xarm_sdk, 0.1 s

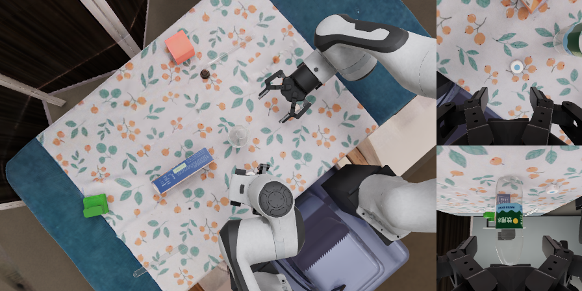R 444 -132 145, -2 94 -34, -100 -2 0, 85. L 296 46 172, 0 0 -100, 66 -75 0, 55. Camera 431 82 1247, 3 -2 -100, -63 -77 0
right.set_servo_cartesian([443.9, -131.5, 144.5, 179.5, 70.0, -89.3])
right.set_gripper_position(850)
left.set_servo_cartesian([295.8, 45.5, 171.5, 179.9, -0.2, 41.3])
left.set_gripper_position(550)

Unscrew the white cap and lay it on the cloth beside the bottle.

right.set_servo_cartesian([443.7, -131.6, 144.4, 179.5, 70.0, -89.3])
left.set_servo_cartesian([296.2, 43.4, 171.7, 180.1, 0.0, 41.2])
left.set_gripper_position(553)
